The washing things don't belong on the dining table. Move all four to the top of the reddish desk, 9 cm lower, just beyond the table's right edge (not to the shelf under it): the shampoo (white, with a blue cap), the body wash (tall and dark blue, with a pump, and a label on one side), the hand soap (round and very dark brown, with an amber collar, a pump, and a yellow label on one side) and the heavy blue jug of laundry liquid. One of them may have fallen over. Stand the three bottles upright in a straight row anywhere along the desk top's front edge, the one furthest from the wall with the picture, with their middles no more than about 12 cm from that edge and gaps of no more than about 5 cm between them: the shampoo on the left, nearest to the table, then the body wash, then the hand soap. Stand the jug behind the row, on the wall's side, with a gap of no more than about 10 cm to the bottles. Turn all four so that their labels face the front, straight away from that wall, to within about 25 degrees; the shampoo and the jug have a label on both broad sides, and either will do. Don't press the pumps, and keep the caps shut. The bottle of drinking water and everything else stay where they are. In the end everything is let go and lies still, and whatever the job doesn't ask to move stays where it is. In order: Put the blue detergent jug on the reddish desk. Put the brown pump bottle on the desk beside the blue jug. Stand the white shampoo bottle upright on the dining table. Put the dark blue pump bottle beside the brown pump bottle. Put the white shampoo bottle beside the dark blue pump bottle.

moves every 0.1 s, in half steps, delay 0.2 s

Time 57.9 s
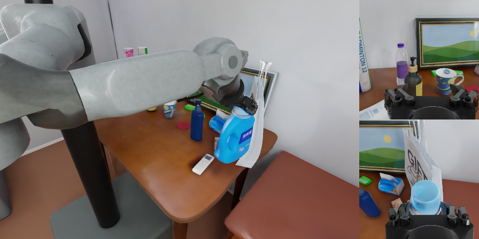C530 R556570385548567556575501434065e444521291 L416598506582527550552498415090e286545423

R577522443497542497490
R577534448499542499490
R577540454499542499490e556474513
R576548458497542497490e570464518
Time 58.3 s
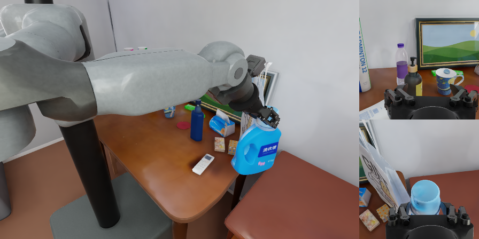C530 R571574372563568537550501413065e449517291 L416598506582527550552498415090e286545423

R573558459494542497490
R570572459496542499490
R572572463497540500490
R575572466496540499490
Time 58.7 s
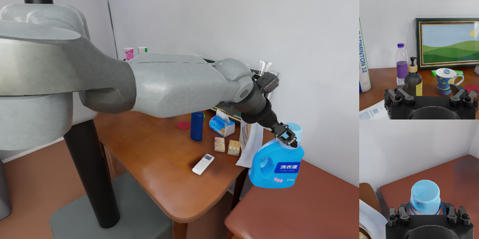C530 R586584362572568514518501402065e462514295 L416598506582527550552498415090e286545423

R576572467494540497490
R574578470493540499490
R571582470494538500490
R565576476493530499490
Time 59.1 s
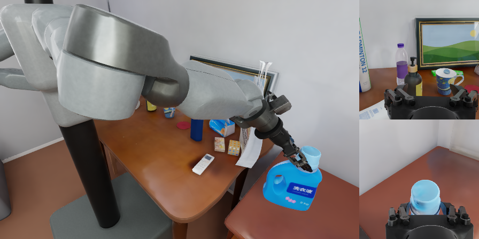C530 R600600353572568491485502401065e481512306 L416598506582527550552498415090e286545423

R558570478491526498490
R540560485493516499490
R525548493493506499490
R514538494494502497490
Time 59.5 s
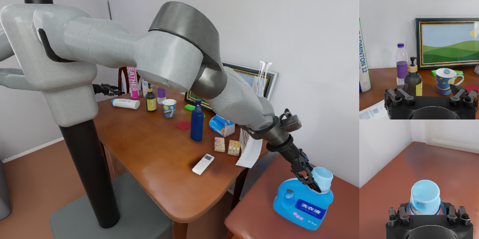C530 R611616348567569474462502408065e498511324 L416598506582527550552498415090e286545423

R508532491494500497490
R505526491493498499490
R507520490494498497490
R507508490
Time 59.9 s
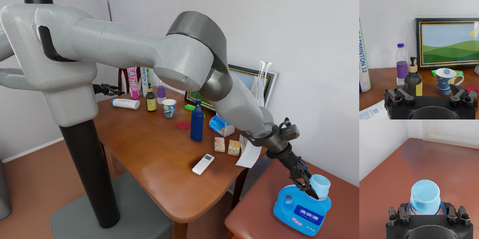C530 R612624348566569471459501409065e503514331 L416598506582527550552498415090e286545423

R507500490
R504498490
R504498490
R504498490
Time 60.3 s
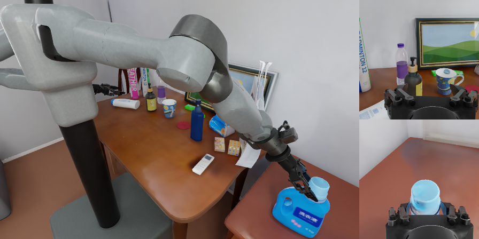C530 R613626348567568471459501409065e504515333 L416598506582527550552498415090e286545423

R504498490
R504498490
R502498491
R501498496
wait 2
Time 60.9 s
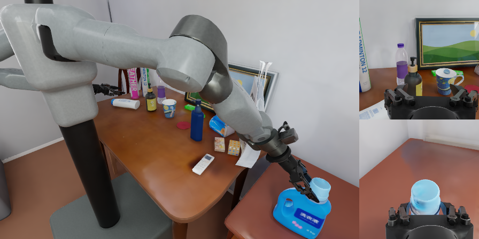C530 R613626347568568470460500408065e504515333 L416598506582527550552498415090e286545423

R501498499500500500525
R500498500500500500525
R499500501500500503521
R492510503499500504506
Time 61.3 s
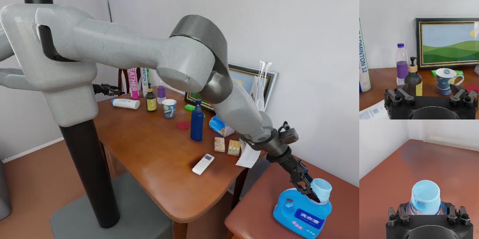C530 R614625347568567470460500408067e504515333 L416598506582527550552498415090e286545423

R475490510
R460472517
R436454531501494501500
R421446539503490500500
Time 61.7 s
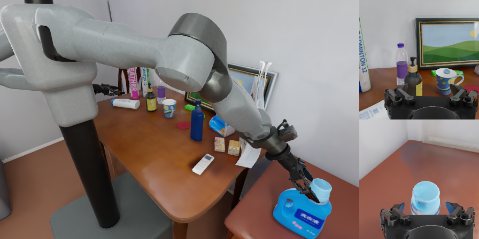C530 R611623348568567469460499408088e503514330 L416598506582527550552498415090e286545423

R403458555503480500483
R393470567503470500483
R386486572503464500488
R383496572500460500500
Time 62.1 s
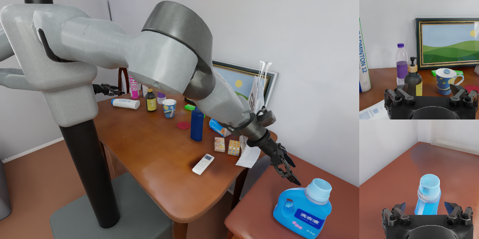C530 R599614356571566475468499405083e496511320 L416598506582527550552498415090e286545423

R383506575499456501500
R383512575499454501500
R384512576500454500500
R386514577500454503500
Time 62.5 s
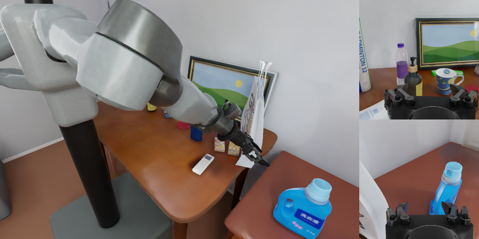C530 R575610375577564501501500400072e483511307 L416598506582527550552498415090e286545423

R390512581500452503500
R396506584499450501500
R398504585499452501500
R402500586499452501500
